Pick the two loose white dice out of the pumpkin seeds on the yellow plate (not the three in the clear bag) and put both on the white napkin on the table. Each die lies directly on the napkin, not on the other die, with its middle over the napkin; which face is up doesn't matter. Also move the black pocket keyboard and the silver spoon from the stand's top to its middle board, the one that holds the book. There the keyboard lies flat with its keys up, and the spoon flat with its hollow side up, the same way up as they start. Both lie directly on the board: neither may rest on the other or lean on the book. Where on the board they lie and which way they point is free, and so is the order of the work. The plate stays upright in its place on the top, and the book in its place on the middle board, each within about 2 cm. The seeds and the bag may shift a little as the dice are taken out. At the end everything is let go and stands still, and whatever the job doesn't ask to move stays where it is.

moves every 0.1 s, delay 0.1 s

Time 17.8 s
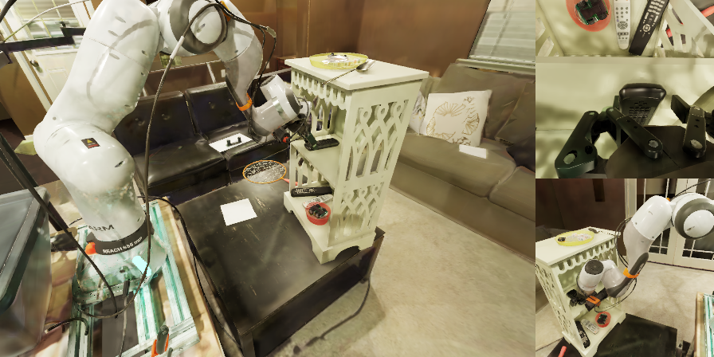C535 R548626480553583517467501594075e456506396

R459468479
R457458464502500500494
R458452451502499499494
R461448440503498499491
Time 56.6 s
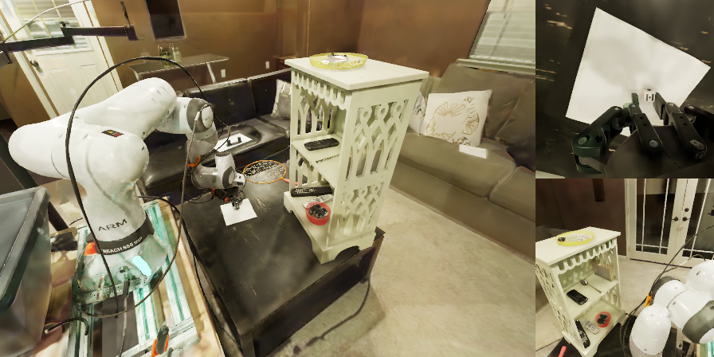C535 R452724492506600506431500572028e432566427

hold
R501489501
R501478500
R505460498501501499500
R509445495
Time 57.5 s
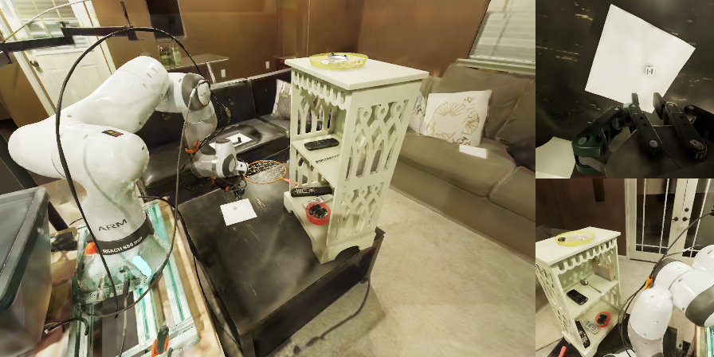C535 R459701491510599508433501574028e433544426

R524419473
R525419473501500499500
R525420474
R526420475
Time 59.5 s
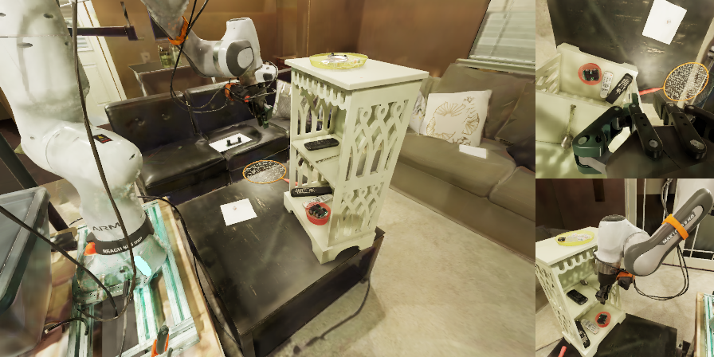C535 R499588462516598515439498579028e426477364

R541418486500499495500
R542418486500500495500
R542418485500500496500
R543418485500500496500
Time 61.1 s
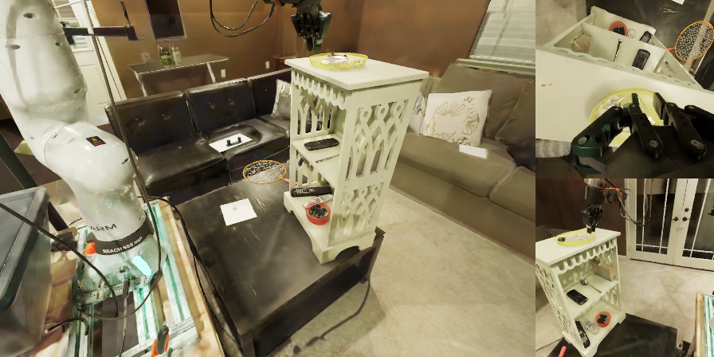C535 R544529451525595521442497581028e433478364

R566495516498500497500
R562495515497500497500
R553496513497500497500
R546496512497500497500
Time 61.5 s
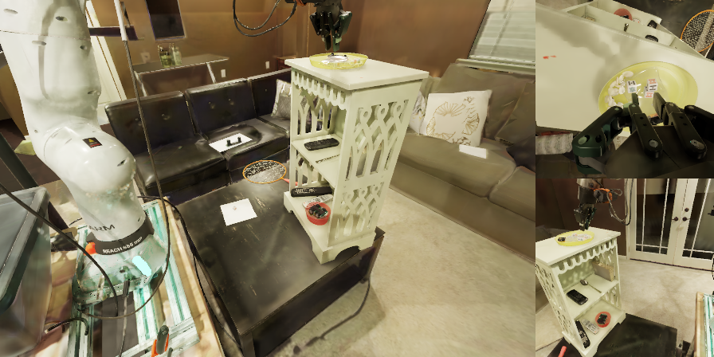C535 R556529453525594521442497582028e441482371

R541496511498500498500
R537496509
R534496507
R531497505498500497500
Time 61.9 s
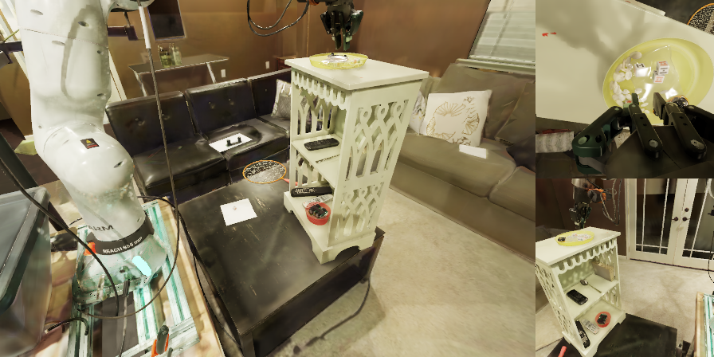C535 R563529455526594521443498582028e446487376

R528498505498500497500
R525499504
R524499504
R524499503
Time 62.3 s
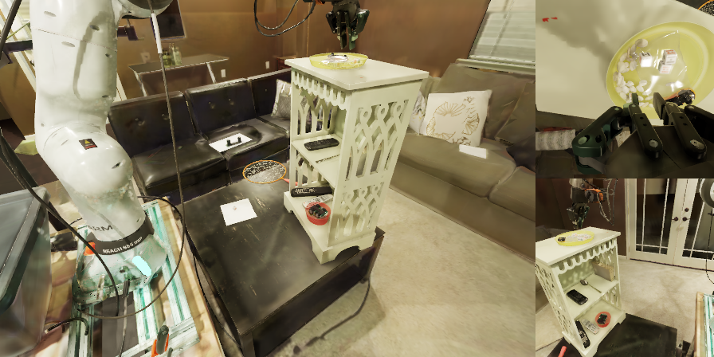C535 R567529456527594521443498582028e450490379

R522499502
R520500501
R517500501
R515500500
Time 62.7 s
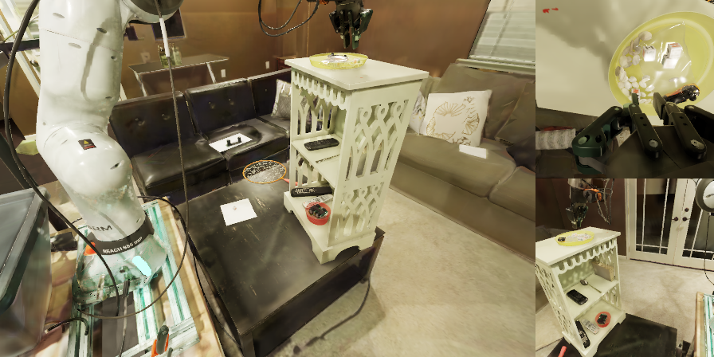C535 R569529456527594520443499582028e452492380

R513500500
R513500500
R512498501
R510494502
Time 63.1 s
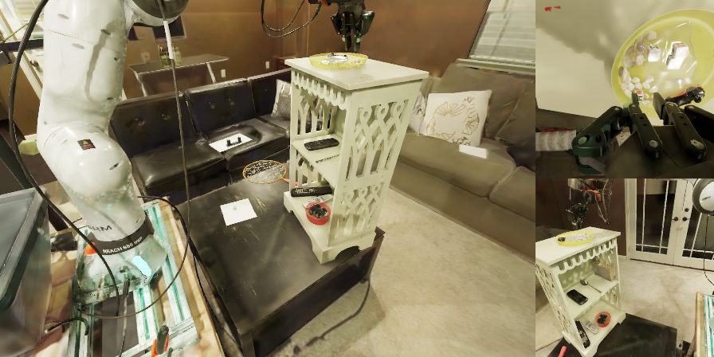C535 R571531455526595519443500582028e454493381

R505490504
R501489503
R499492502
R499496500
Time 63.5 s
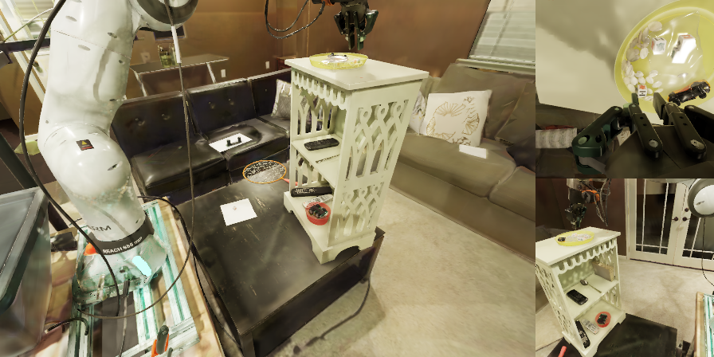C535 R573529457528594519442500582028e455495382

hold
R499502498
R499502498
R499502499
R499502499
R499502499
R499502499
R499501499
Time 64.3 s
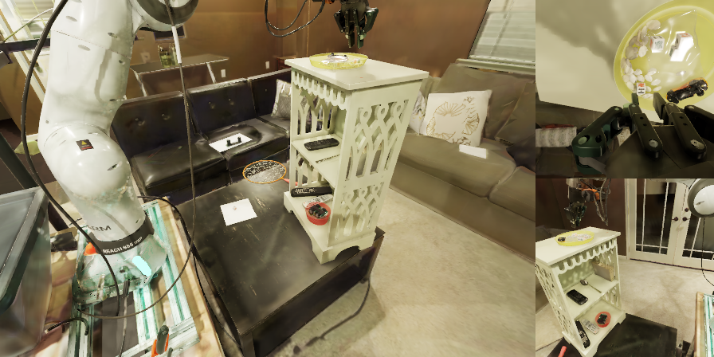C535 R573528457528594519442500582028e455495382

hold
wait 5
R503507502
R506515506
R509523508
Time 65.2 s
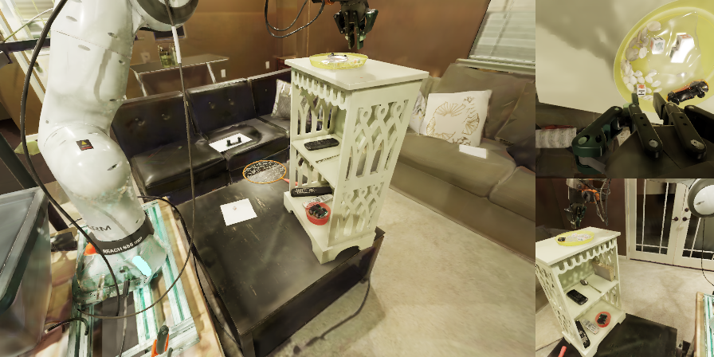C535 R572530457527594519442500582028e456495382

R512527509
R512526508
R512522507
R510515506
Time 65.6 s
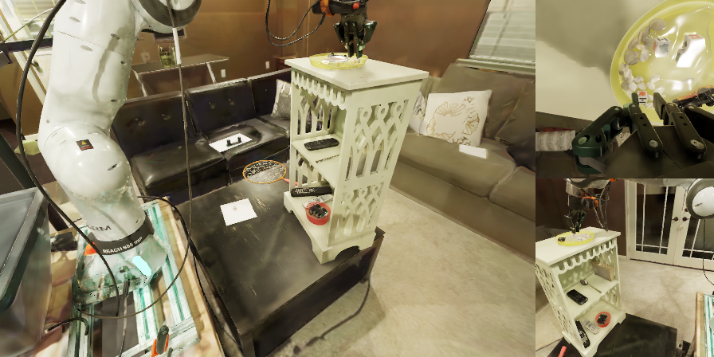C535 R574537458527595519442500582028e456496383

R509510505
R508505504501501499472
R507503503501501499472
R507502503501500499476
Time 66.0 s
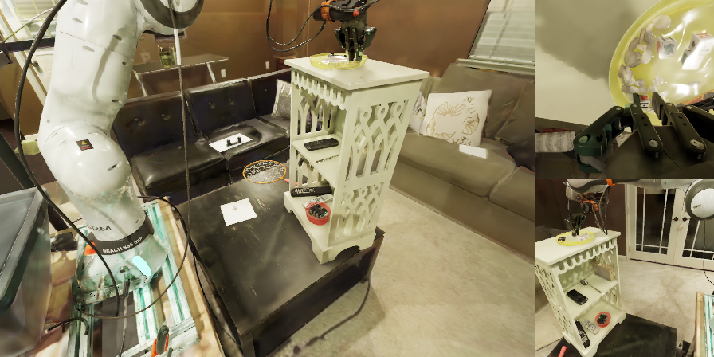C535 R575539459527595518442501582016e456497383

R507502503501500499485
R507502503501500499485
R507502503501500499485
R506502503
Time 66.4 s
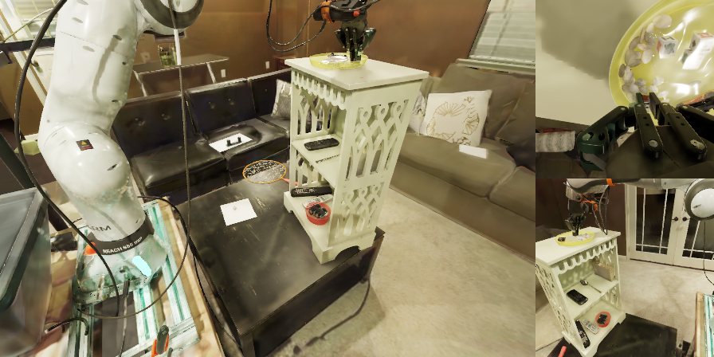C535 R575539459527594519442501582016e457497383

R505502503
R503502503
R502501503
R497492501
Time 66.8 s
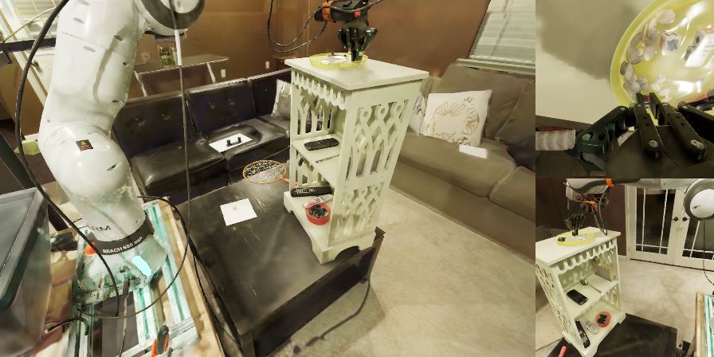C535 R576539459528594519443501582016e457497384

R491482499
R485472496
R479463494
R476462492
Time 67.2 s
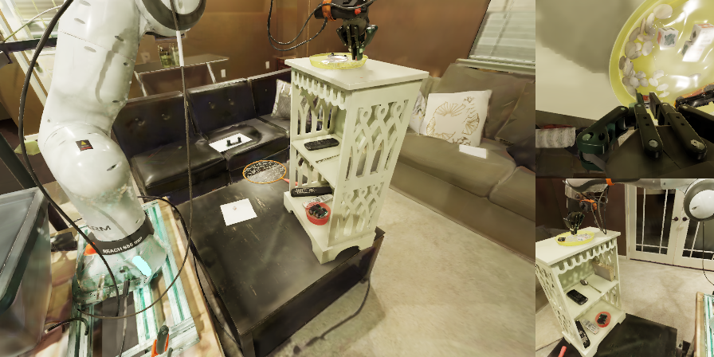C535 R576535460529594520442501581016e457497383

R476465491
R480475491
R484485492
R487492493
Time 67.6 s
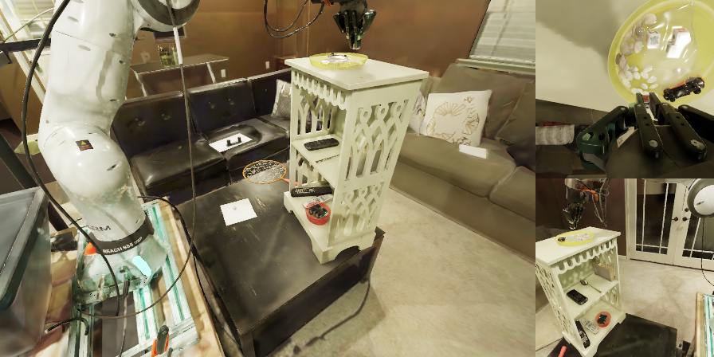C535 R572528459529593521441499581015e455495382

R488495494
R489495494
R489495494
R490495494
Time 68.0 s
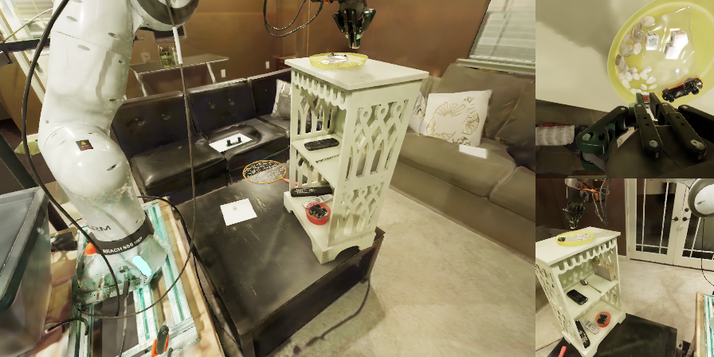C535 R571528459528594520442500581015e455495382

R492495495
R495497496
R498501496
R500503497
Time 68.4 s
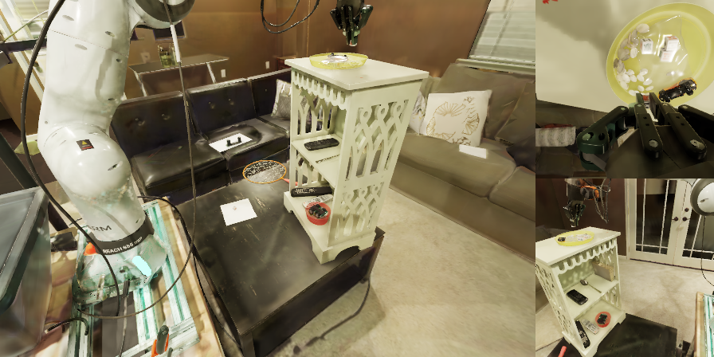C535 R569526458528594519442500582015e454494382

R501503498
R501502500
hold
R501499502
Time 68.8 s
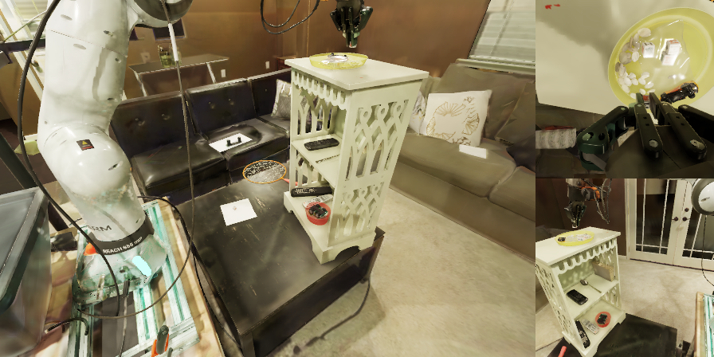C535 R569527457527594519443500582015e454493381

R502498502
R502498501
R502499501
R502499501
R502500501
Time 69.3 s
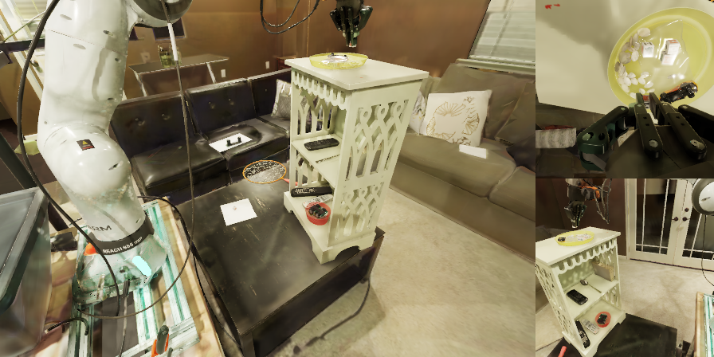C535 R569527457527594519442500582015e453493381

hold
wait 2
R490501498
R479501496
R465500492
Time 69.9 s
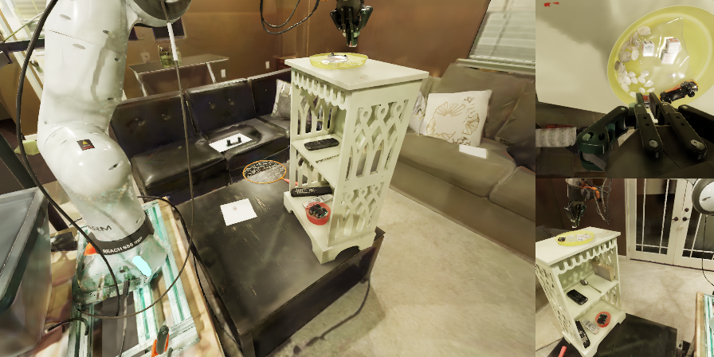C535 R569527458528594519442501582015e451491380

R453499488499501502490
R446499485
R443499483
R443500483
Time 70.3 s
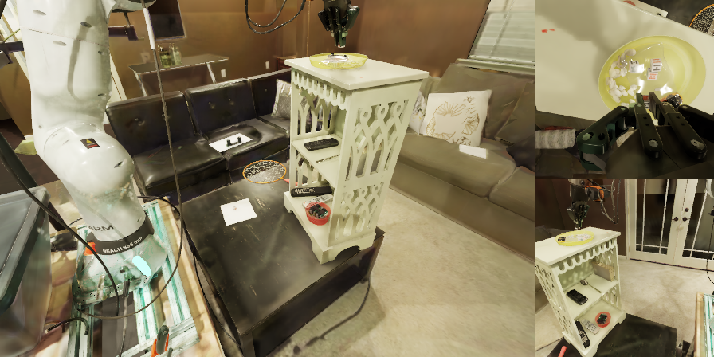C535 R557526456527595518442501582015e443485374

R443502483500500502490
R443504484
R444507486500500502490
R445510488
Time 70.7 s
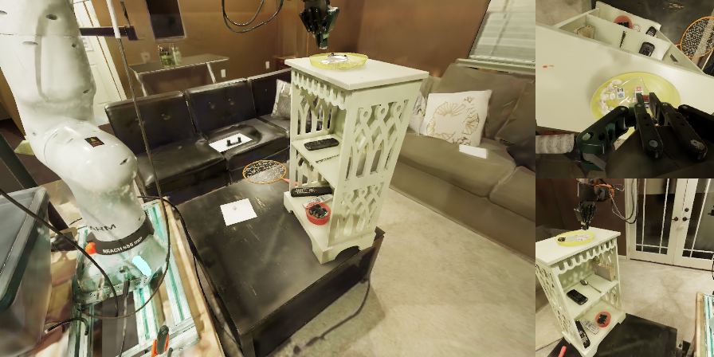C535 R541527452525595517442500581015e433478365

R448516491499501501490
R450520493
R455526496499501501490
R460530498
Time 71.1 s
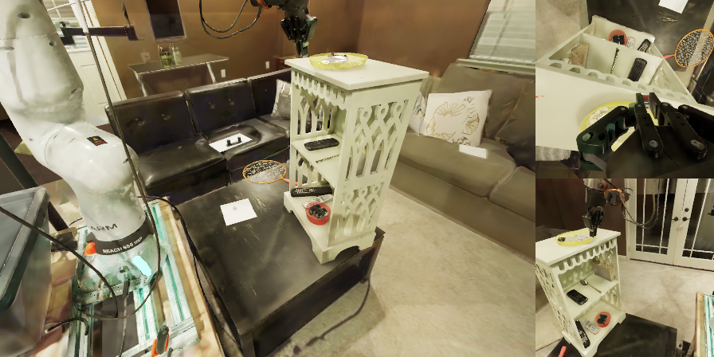C535 R527533451523596516442500581015e426475357

R467534500
R472536502500501500490
R476538503
R479539505500502500490
